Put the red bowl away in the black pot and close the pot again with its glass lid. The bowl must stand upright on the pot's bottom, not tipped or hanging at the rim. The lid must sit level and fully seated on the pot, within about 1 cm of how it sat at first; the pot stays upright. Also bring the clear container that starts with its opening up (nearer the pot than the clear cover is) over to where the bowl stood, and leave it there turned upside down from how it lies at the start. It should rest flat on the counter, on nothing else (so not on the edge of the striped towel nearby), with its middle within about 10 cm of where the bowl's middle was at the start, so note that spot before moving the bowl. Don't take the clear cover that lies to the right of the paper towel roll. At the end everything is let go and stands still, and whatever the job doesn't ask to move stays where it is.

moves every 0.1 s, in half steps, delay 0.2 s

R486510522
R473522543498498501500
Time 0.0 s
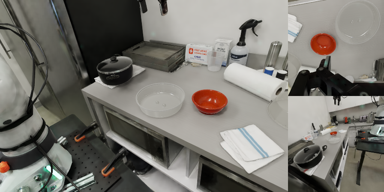C535 R506533404512598517434495575084e406453317

R461532565496498501500
R458538579496498501500
R460542584
R476532564500500500500
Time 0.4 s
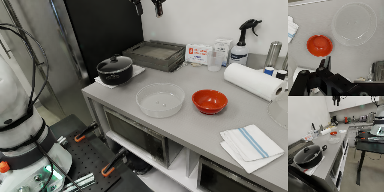C535 R502536409511598516432496573084e407453319

R477530561500500500500
R474530564500500500500
R468532577498500501500
R475526566
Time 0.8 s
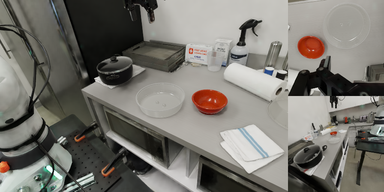C535 R496541418510598514431497572084e410453323

R476526570499500503500
R477528574
R472532582500500500500
R480524569
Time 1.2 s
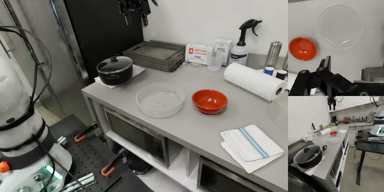C535 R489546427509599513430497571084e412452327

R477526572498498501500
R477528574
R472532584498498501500
R482526570
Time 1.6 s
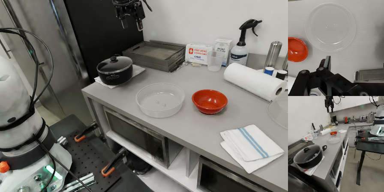C535 R484550436507599512429497570084e415453332

R481528572
R480528575497500497500
R472532584497498497500
R480526571
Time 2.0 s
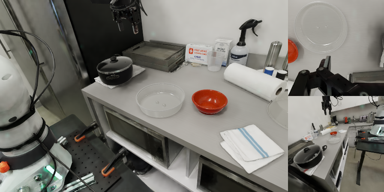C535 R478555445505599511428496569084e419453338

R479528573497500499500
R480530577497500499500
R475534585497498499500
R481526572
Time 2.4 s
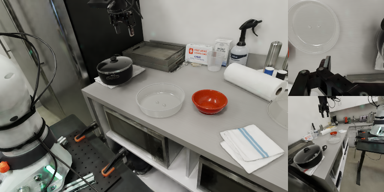C535 R472560454505599509426497568084e423455345

R480530575
R477530578497500499500
R471534587497498499500
R478526571
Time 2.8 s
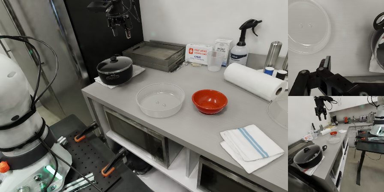C535 R467564463504600508425498566084e426457352

R477530574
R476530576496500499500
R469534585
R476526570496500499500
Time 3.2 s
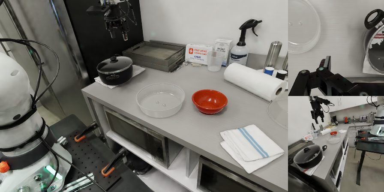C535 R461569472503600507424498565084e429461360

R476530570494498500500
R475530573494498500500
R469532581494498500500
R476526566
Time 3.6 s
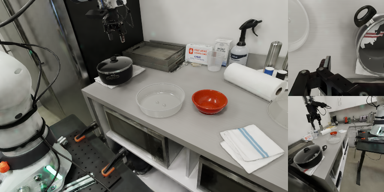C535 R456574482502600507423497564084e431466368

R473528569494500500500
R472530571494500500500
R469532581494500500500
R477526567
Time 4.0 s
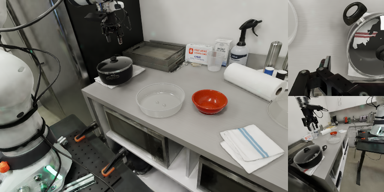C535 R450578491501600505422498562084e432472376

R476532570493500498500
R477536572493500498500
R471540580493498498500
R479532567
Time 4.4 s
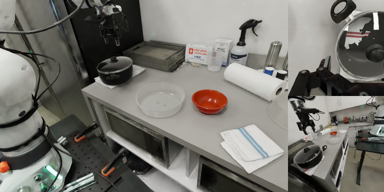C535 R444583500500600503421498561084e433479384

R481540566
R483548567495500498500
R482550568
R487544560
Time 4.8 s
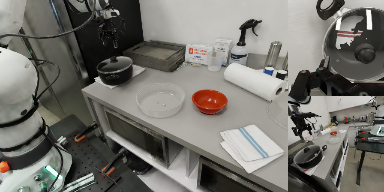C535 R439589508499600502419498559084e432488392

R493544551
R498538543
R502532535
R504526530498504494500
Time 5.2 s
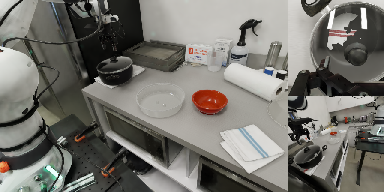C535 R434596515498600501419498559084e430498399

R505522526498504494500
R505518521498502494500
R505514520498502494500
R507514519498502494500
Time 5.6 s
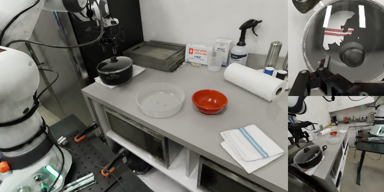C535 R433601519498600500419498559084e429505402

R506512517498502494500
R508512516498502494500
R508508512498502494500
R510502509500502494500
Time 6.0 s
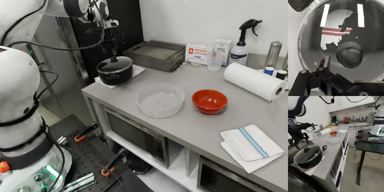C535 R432603520497600500419498559084e428508403

R511500507500502494500
R511496507500502494500
R511496507500502494500
R510496505500502494500
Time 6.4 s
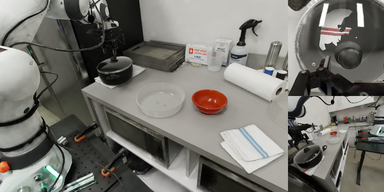C535 R432604521497600500419498559084e428510404

R508498504
R504500501
hold
hold
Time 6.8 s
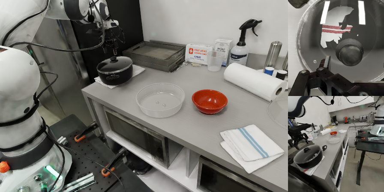C535 R433604522499600501419499559084e428511404

hold
hold
hold
hold
